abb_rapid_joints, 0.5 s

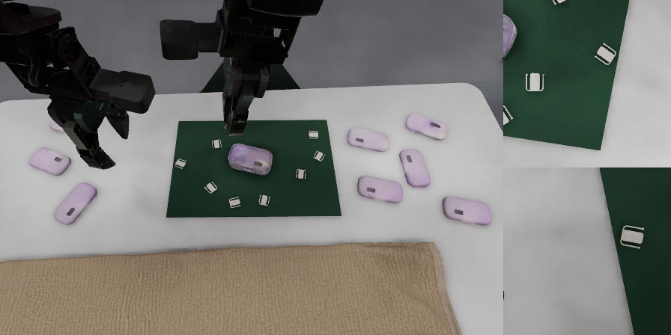R joints -103 -51 125 -111 -53 56 26, 399 -278 53, 0 0 -100, 97 -23 0, 59. L joints -71 17 -80 -102 67 84 -1, 365 -56 78, 4 -24 -97, -99 -14 -1, 29. Camera 715 -23 559, -47 1 -88, 4 100 -1
T_ROB_R: MoveAbsJ [-103.0,-50.9,125.5,-111.0,-52.7,55.7,26.4], vmax, fine, tool0;
T_ROB_R: g_MoveTo 58.6;
T_ROB_L: MoveAbsJ [-71.4,16.7,-79.6,-102.0,67.0,83.9,-0.7], vmax, fine, tool0;
T_ROB_L: g_MoveTo 29.5;

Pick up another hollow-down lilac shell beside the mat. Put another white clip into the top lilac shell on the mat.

T_ROB_R: MoveAbsJ [-106.7,-59.0,133.7,-109.1,-41.1,46.4,34.7], vmax, fine, tool0;
T_ROB_R: g_MoveTo 59.9;
T_ROB_L: MoveAbsJ [-72.5,13.9,-87.5,-96.2,68.3,76.0,0.5], vmax, fine, tool0;
T_ROB_L: g_MoveTo 29.3;
